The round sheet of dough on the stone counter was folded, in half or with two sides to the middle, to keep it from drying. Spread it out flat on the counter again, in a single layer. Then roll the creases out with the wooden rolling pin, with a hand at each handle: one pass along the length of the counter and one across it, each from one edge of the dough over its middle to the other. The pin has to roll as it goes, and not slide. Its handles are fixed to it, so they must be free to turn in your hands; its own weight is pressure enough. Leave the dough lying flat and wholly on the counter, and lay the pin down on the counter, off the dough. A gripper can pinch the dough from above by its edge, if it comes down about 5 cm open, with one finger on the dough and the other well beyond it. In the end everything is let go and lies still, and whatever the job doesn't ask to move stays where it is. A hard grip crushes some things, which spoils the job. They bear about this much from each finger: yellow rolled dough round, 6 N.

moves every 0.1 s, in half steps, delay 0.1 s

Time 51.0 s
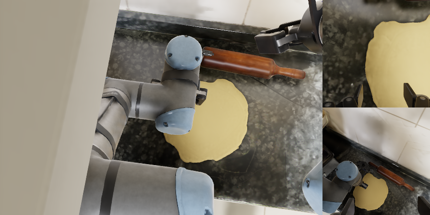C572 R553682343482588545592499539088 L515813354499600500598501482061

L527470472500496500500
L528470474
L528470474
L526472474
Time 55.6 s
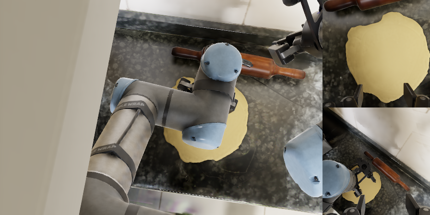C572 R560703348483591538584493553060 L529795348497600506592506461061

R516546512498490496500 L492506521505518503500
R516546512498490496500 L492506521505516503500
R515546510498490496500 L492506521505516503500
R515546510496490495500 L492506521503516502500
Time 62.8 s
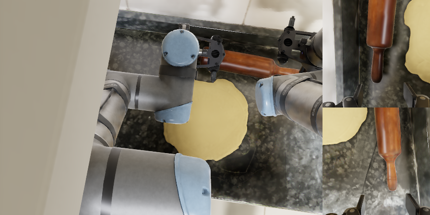C572 R592798372501599514525486596060 L517805386505593537492537408061

R508520506500496497500 L496504509502508501500
R508518506 L496504509502508501500
R507518505500496497500 L496504509502506501500
R507516505 L497504508502506501500
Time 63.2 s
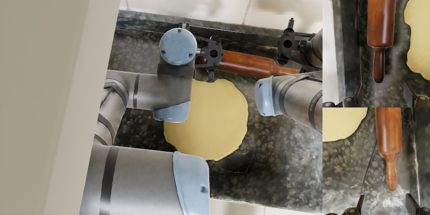C572 R593800372501599514523486596060 L517805387506593537489538408061

R507514505 L497504508
R504512505 L497504508
R504512505498498499500 L498504506502504501500
R504510505 L498504506
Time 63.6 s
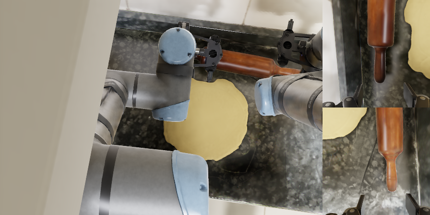C572 R594802373502599514522486597060 L516805388507592537487538408061

R505510503 L498504506
R505508503500498497500 L497504505502504501500
R504508501 L497502505
R503508502 L497502505
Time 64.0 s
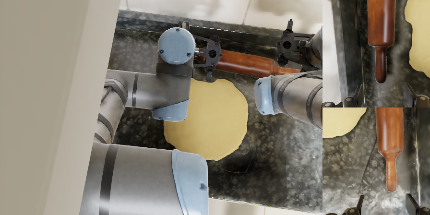C572 R594803373502599514521486597060 L516805388507592538485538409061

R503508502 L498502503
R502508504500498500500 L498502503500504500500
R500508503
R502508504 L500500503
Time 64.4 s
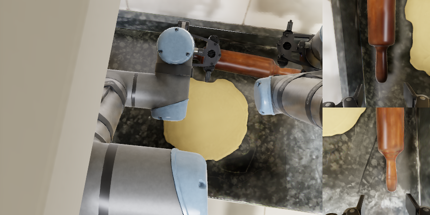C572 R594804373503599514520486597060 L516806389507592538484539409061

R503508502500498500500 L500500503
R503508502
R502506501
R502504501
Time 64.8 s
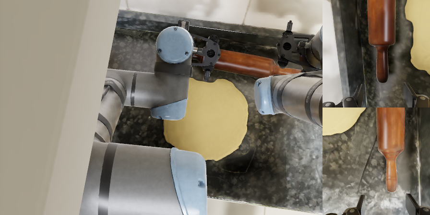C572 R595805373503599514520486597060 L516806389508592538483539409061

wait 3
R501512506 L499512504
R501522508 L501522508
R502532514 L501534513
R502540514 L501540516
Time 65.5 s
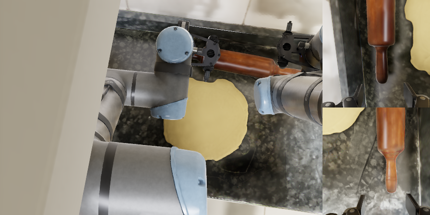C572 R595806374503599514519486597060 L516807389508592538483538409061

R503542517 L503544517
R502538514 L502536514
R502538514 L504538515
R502540514 L504538515
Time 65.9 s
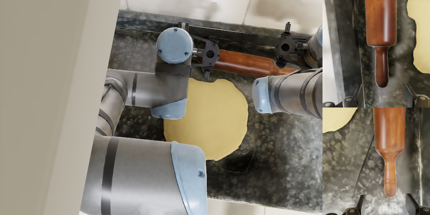C572 R595811376503599514519486597060 L516812391508592538483538409061

R502542514 L503542517
R503544517 L505544518
R503544517 L505544518
R502538514 L504538515
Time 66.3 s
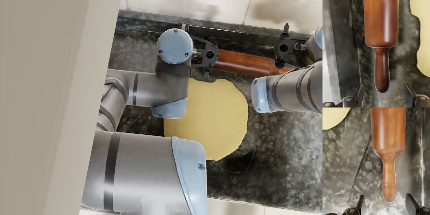C572 R596817378503599514519486597060 L517818393508592538483538409061

R502536514 L504536515
R502536514 L504536515
R502536514 L504534515
R502534514 L502534514
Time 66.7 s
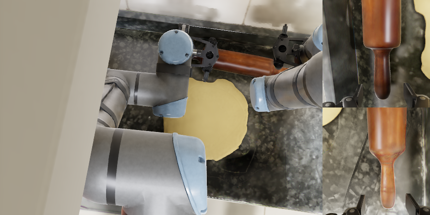C572 R596821380503599514519486597060 L517822395508592538483538409061

R501532513 L504532512
R501530513 L504530512
R502526511 L504526512
R500524510 L503524510
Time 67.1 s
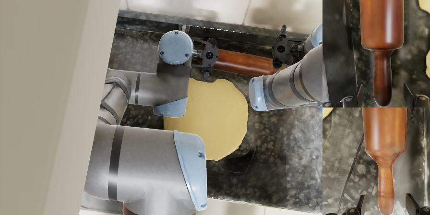C572 R596825381503599514519486597060 L517825396508592538483538409061

R501522508 L503522510
R500518507 L501518508
R501512506500498500460 L503512507502502501460
R500508503500498500460 L502508504502502501460
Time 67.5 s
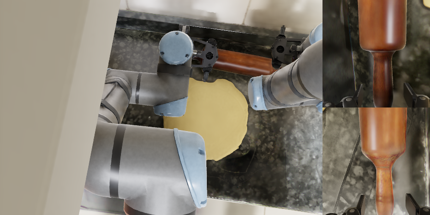C572 R597828382503599514519486597060 L517828398508592538483538409061

R499504502500500500460 L500504503502502501460
hold
R500502500500500500460 L502500501500500500460
R500500500500500500468 L502500501500500500468
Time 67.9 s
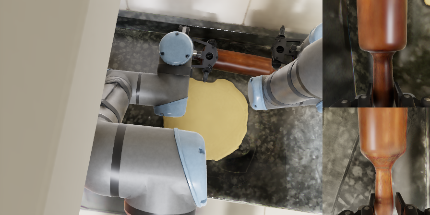C572 R597828383503599514519486597027 L517829398508592538483539410030

R500500500500500500473 L501500498500500500471
R500500500500500500473 L501500498500500500471
R500500500500500500473 L501500498500500500471
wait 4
R500488500 L501488498
R500476500 L501476498
R498464499 L500464500
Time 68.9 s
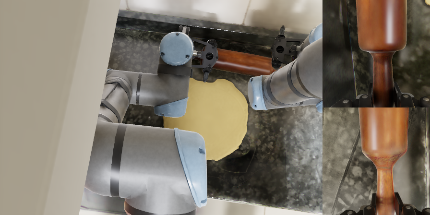C572 R597828382503599513519486597028 L517829398507592538483539409030

R499462502 L500460503
R499470502 L500468503
R499478502 L500478503
R499486502 L500486503
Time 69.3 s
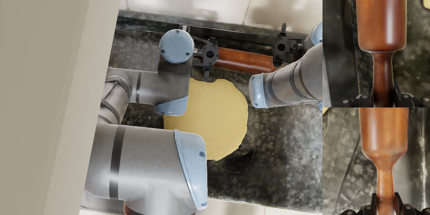C572 R597825382503599513519486597028 L518825398507592538483539409030

R499492502 L500490503
R499494502 L500494503
R499496502 L500496503
R499496502
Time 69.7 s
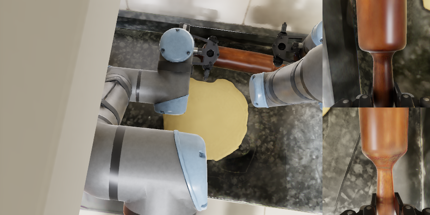C572 R597824382503599514519486597028 L518824398507592538483539409030

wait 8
R497492498497500500490 L497492498
R492482497 L493482495497500500490
R483482493494498501490 L482482487494498501490
R474484489492496501490 L472484480489496502490
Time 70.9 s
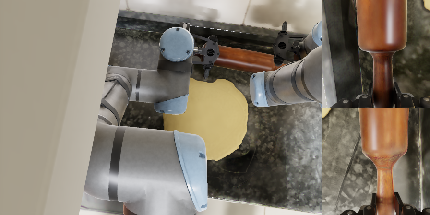C572 R596822382503599513519487597028 L517823398507592538482539409030

R468490487489496502490 L466488476487496501490
R462492485486496502490 L461492472486496502490
R460494484486496502490 L459494471486496502490
R460496484485496504490 L457496470486496502490
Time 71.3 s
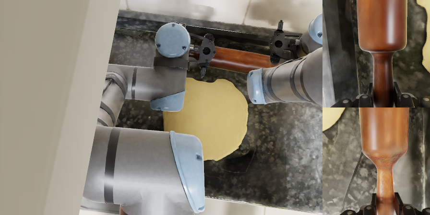C572 R593821381502600509518491598028 L514821395506594534483534408030

R465496487486496502490 L464496475488496504490
R465498487486496502490 L464498475486496502490
R465498487486496502490 L462498474486496502490
R462498485486496502490 L461498472486496502490
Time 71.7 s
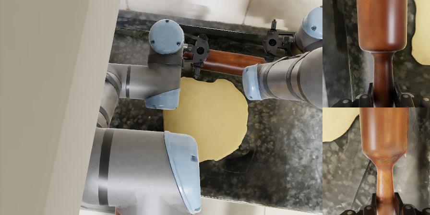C572 R588820379501600502516498599028 L509821392505596528485528405030

R460496484486496502490 L459498471486496502490
R460496484486496502490 L459498471486496502490
R462496485486496502490 L459498471486496502490
R465498487489496502490 L464498475486496502490
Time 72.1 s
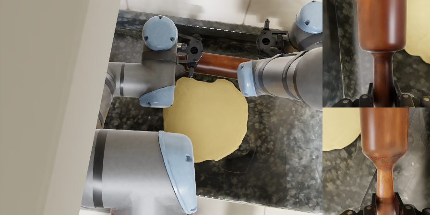C572 R585820377500600497515503599028 L505820389504597523486524404030

R466500489489496502490 L466500476487496501490
R469500488489496502490 L469500478489496502490
R471502489490496500490 L471502479489496502490
R474502492492498501490 L474502482492498501490
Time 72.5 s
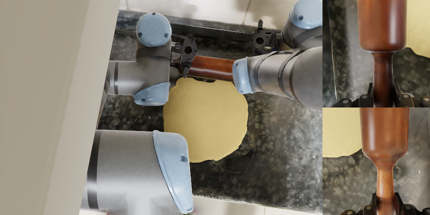C572 R581820375499600492513508599028 L501820386503598518487518403030

R480506493494498501490 L479508485492498501490
R485512494 L485512487
R488516496 L490516490
R491520499497498500490 L491518491
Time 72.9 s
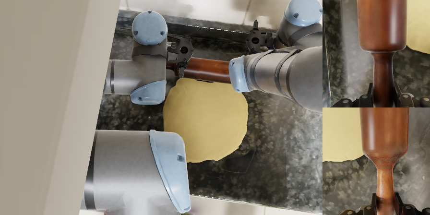C572 R578820374499599489513511599028 L498820385502599515488515402030

R493520500 L495522494
R494520498 L495522494
R496518499 L495522494
R496516499 L496520495
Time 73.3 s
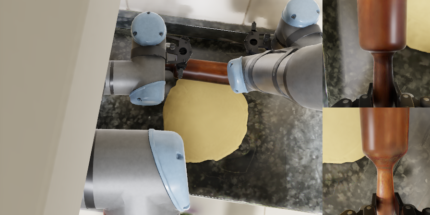C572 R578822374499599489512511599028 L498822384502599515488515402030

R496514499 L496520495
R496514499 L496518495
R496512499 L496518495
R496510499 L496514495
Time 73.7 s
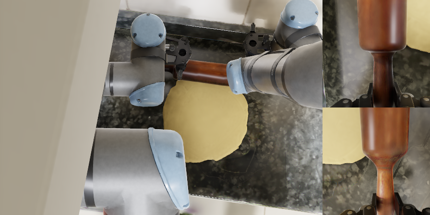C572 R577823374499599489512511599028 L497823384502599515488515402030

R496510499 L496514495
R497510500 L496514495
R497510500 L498514496
R497510500 L498514496
